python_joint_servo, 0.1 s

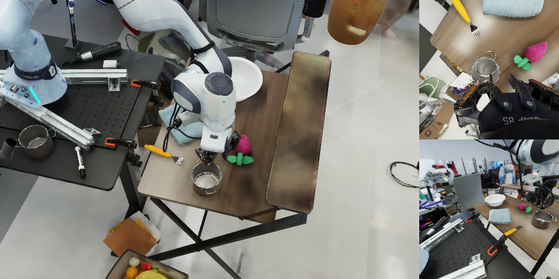R joints 10 40 -23 -102 22 140 18, 645 -133 112, 2 -1 -100, 68 74 0, 46. Camera 791 -800 1220, -14 55 -83, 96 26 1
arm.servo_j([0.173, 0.703, -0.405, -1.785, 0.385, 2.449, 0.308])
arm.gripper.move(0.046)

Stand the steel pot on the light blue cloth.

arm.servo_j([0.163, 0.734, -0.397, -1.745, 0.398, 2.422, 0.324])
